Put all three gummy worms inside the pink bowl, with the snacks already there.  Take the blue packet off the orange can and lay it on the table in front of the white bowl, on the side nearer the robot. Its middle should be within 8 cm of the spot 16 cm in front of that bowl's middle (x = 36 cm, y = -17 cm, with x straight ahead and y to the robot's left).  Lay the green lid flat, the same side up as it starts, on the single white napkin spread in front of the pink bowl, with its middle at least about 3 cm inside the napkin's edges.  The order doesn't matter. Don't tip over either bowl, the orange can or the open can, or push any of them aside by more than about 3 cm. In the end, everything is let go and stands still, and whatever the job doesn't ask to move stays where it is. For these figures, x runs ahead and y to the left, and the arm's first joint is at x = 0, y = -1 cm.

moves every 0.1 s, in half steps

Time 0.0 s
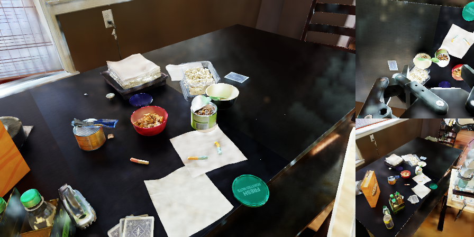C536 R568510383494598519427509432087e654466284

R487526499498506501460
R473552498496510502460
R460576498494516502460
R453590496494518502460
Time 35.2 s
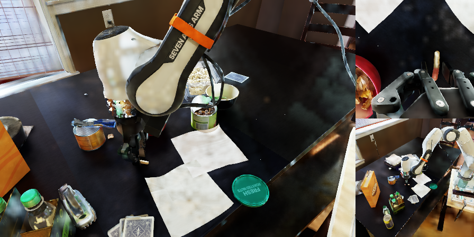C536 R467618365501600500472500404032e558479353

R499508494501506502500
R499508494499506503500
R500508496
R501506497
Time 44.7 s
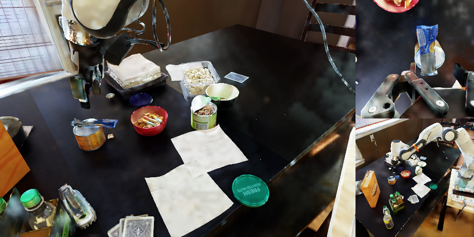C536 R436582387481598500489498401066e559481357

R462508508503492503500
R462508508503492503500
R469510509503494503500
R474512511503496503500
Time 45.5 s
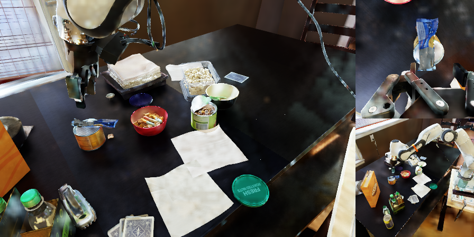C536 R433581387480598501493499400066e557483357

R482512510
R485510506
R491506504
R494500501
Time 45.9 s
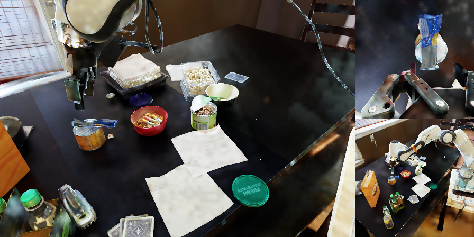C536 R431583388479598501493500400066e556486358

hold
R501496497
R504496498
R504498500
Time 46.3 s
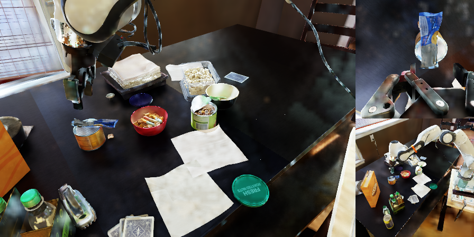C536 R430583388479598501493500400066e556486358

R504498500
R504498500
R504498500
R504498500
R504498500
R509514501
R513530501
R518554501
R519568503
R517572504
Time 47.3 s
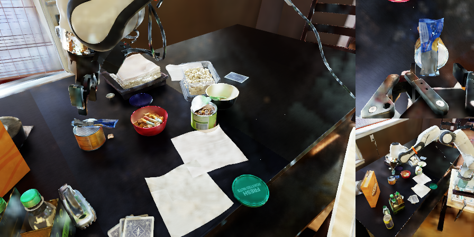C536 R432589388480598501493500400066e555487359

R509568505
R502556504
R495546504
R493536503
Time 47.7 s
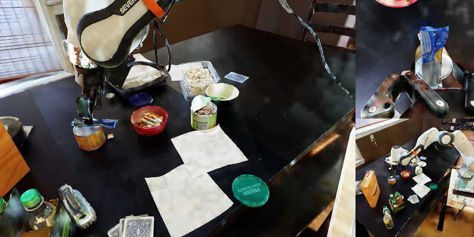C536 R433597388480598501494499400066e554489360

R493532503
R491528504
R491528504
R489528505
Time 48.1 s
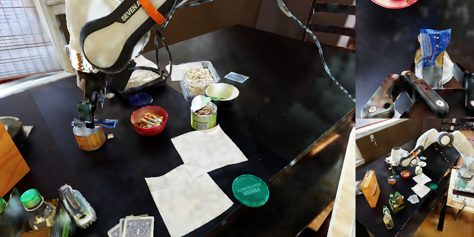C536 R434600388480598500494499400066e554491360

R489526505
R489520505
R487514506
R487510506
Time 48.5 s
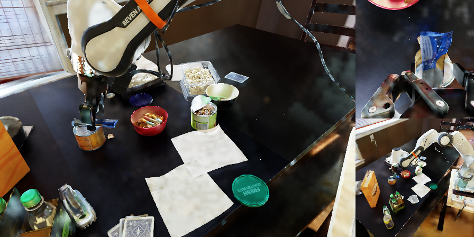C536 R434601388480598500494499400066e553492360

R487508506
R487508506
R488508503
R492508501
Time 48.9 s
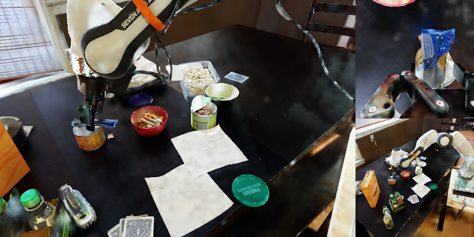C536 R433602388479598501494500400066e553492360

R494504502
hold
hold
hold
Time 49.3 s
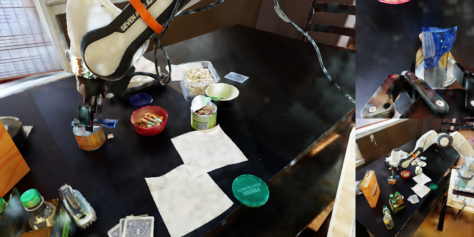C536 R432603389479598501493500400066e552493360

hold
hold
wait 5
R504500498499500498460
R504500498499500498460
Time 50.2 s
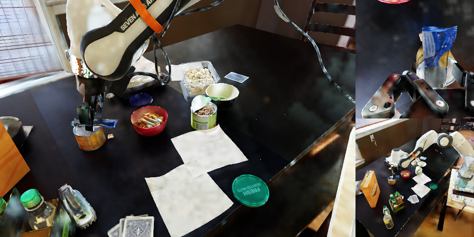C536 R432603389479598501493500400058e552493360

R504500498499500498460
R504500498499500498460
R504500498499500498460
R504500498499500498460
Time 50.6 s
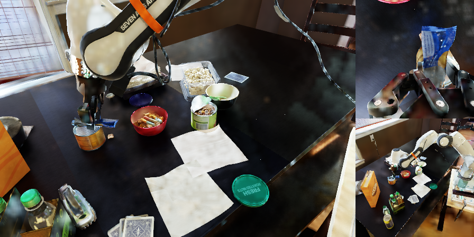C536 R432603389479598501493500400044e552493360

R504500498499500498460
R503500497
hold
hold
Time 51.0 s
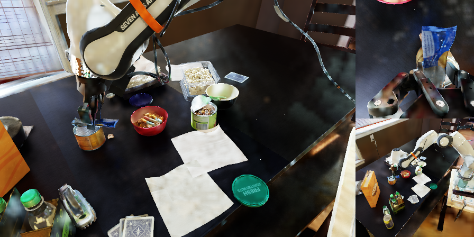C536 R432603389479598501493500400044e552493360

hold
hold
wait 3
R508474499
R516448497
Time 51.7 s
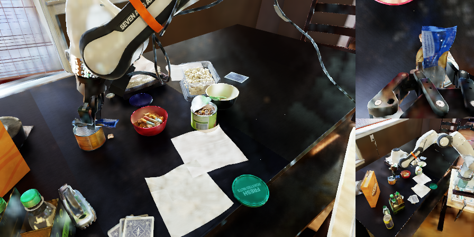C536 R432602389480598501493500400044e553492360

R554426503500498500490
R591408509501496502490
R617424513
R630442514501494502490
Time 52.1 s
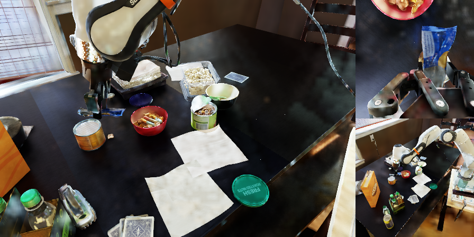C536 R441593391481598502492500400044e559483360

R628464510499492503490
R595478503500490504490
R590484501501490506490
R588482502501490506490
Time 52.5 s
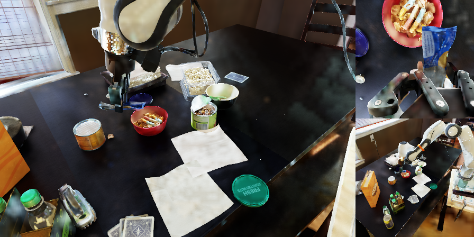C536 R455591392483598501494500400044e569473360

R597480504501490508490
R578480504501492508490
R581478507501492508490
R586476507501492508490
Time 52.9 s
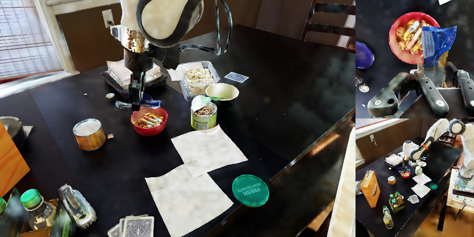C536 R467590393483598500496499400044e576467359

R593476510501492508490
R576476509503492507490
R578476510503492507490
R582476508503492507490
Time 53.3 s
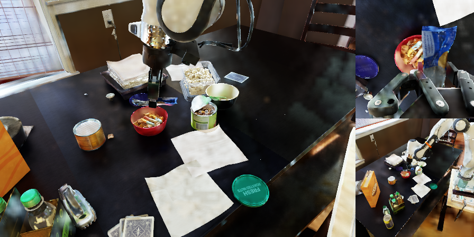C536 R479589395483599499498498400044e582462357

R592476511504492509490
R575478512504494509490
R579478512506494508490
R582478513506492508490
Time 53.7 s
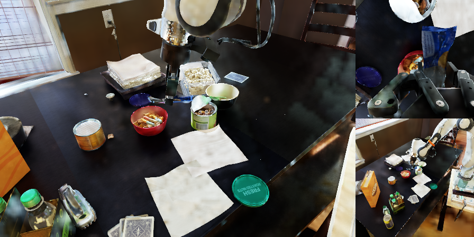C536 R490589396482598497500497400044e589458354

R591476513506492508490
R574478514507494506490
R579476516507494506490
R581476516508492508490
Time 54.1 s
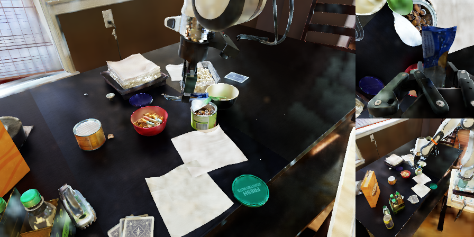C536 R502588397482598496502496400044e594454350

R590476518508492508490
R573478519509494507490
R579478521511494506490
R582478519511494506490
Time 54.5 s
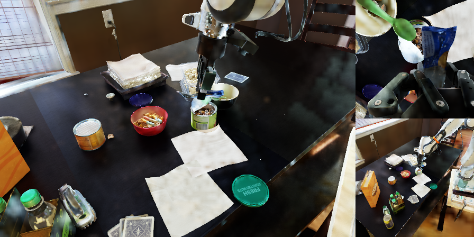C536 R513587398482598495504495400044e598451344

R595478523509492507490
R577480522511494504490
R582480524511494504490
R586478522510494502490
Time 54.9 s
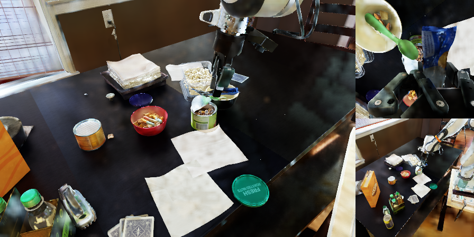C536 R524586400480598495505496400044e601449338

R599478523508492503490
R581478522508494503490
R585478520510494502490
R587478519510494502490
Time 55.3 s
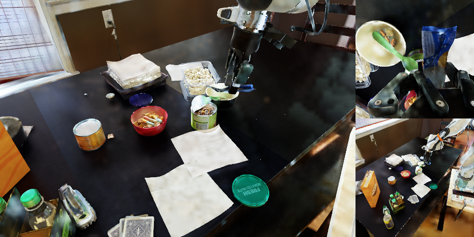C536 R535585402480598495507497400044e603448332

R600478520508492503490
R582480519507494501490
R585478520508494503490
R587480519508494503490
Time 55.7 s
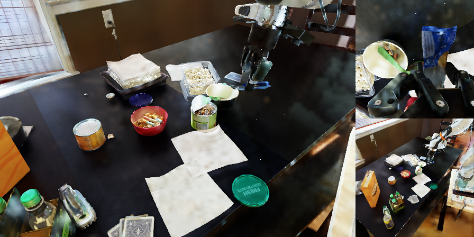C536 R547584403480598495509497400044e606447327

R596480520508494503490
R580482518508494503490
R581488517508494503490
R584496518508494503490
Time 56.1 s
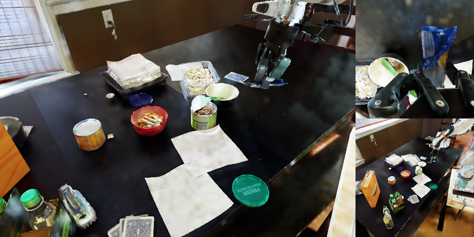C536 R558584405481598495511497401044e608446324

R596502520508494503490
R575500518506494504490
R554524514506494504490
R533548512508492503490
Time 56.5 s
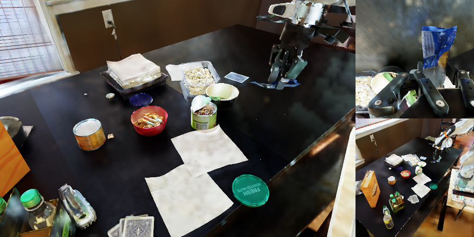C536 R568586406480598494512497401044e609446325

R525572513507492501490
R513592516507494501490
R501604517507496501490
R490604517506496504490
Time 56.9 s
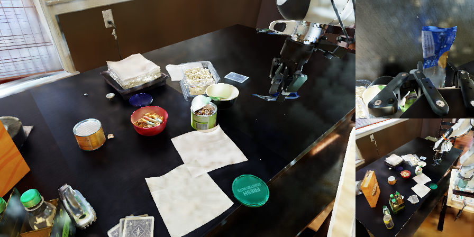C536 R570597405480598494514497401044e608448334

R488582518508496503490
R487570521507496501490
R488556527507498501490
R486548528508498503490
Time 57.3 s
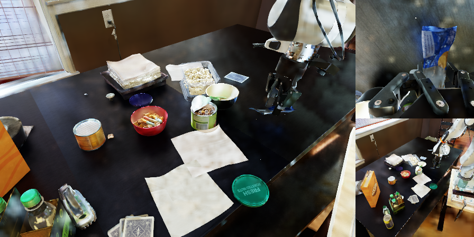C536 R569608404480598493515496401044e606451347

R488544527510498502490
R489538526510498502490
R491532525509498501490
R494526527509498501490
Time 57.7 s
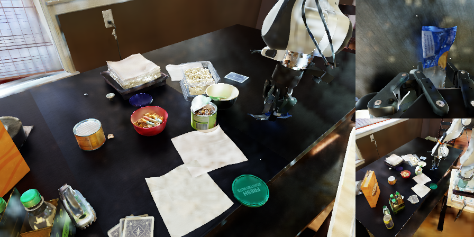C536 R567613404480598493514496401044e604454353

R496522526509498501490
R496522526509498501490
R498522525509498501490
R498516525509498501490
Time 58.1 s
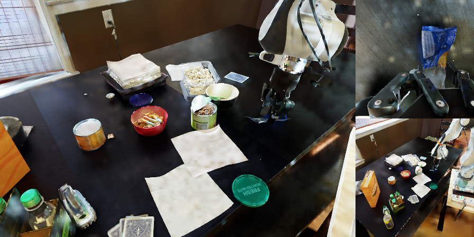C536 R566616404480598493514496401044e604455357

R499512524510498502490
R502506525510498502490
R502502525509498501490
R505500526509498501490
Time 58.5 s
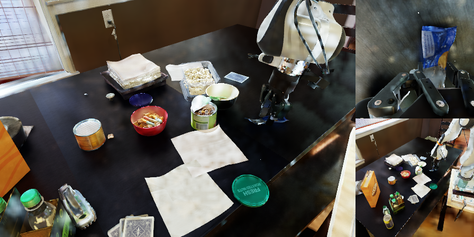C536 R566617404479598493515496401044e604456358

R507500525509498501490
R507502521509498501490
R506502513
R502502506
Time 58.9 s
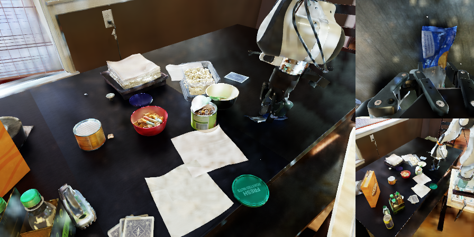C536 R567617407479598497515500401044e604456359

hold
hold
hold
hold
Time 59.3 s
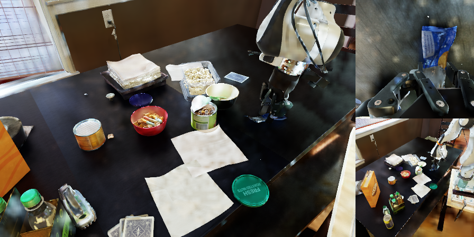C536 R566617407479598497516500401044e604457360

hold
hold
R500500500500500500515
R500500500500500500515
R500500500500500500515
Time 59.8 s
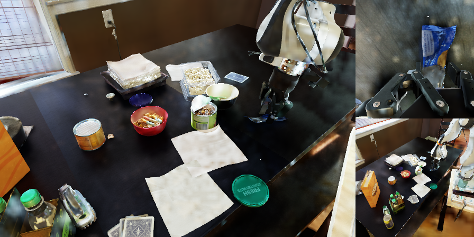C536 R566617407479598497516501401054e604457359

R500500500500500500509
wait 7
R505470496
R508442494499498498500
R499430468501494497529
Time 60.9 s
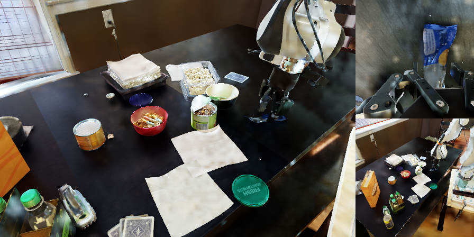C536 R566615408479598498517501401060e604455357

R488428437501490493529
R480434408502488490526
R485450415501490491516
R483466409501490491507
